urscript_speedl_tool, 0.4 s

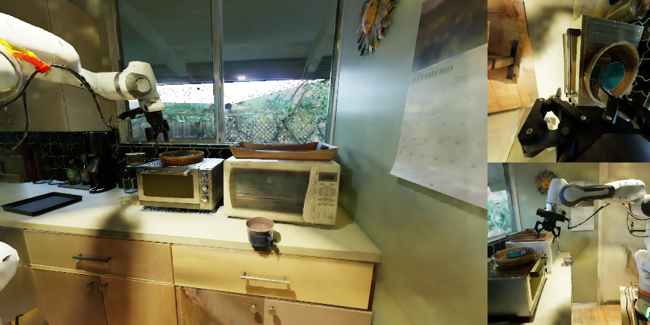R -386 81 871, 5 96 29, 14 -29 95, 88. Camera 689, 0 19 98, 100 0 0

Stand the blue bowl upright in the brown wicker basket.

speedl(in_tool([-0.001, 0.004, 0.001, -0.01, 0.00, 0.00]), a=5)
rq_move(0)
